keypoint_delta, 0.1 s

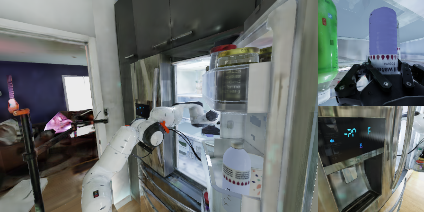R 414 324 1071, 31 39 87, -94 -3 35, 59. Camera 661, -1 15 99, 100 4 0

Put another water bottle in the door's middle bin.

R459493455475505503551510479
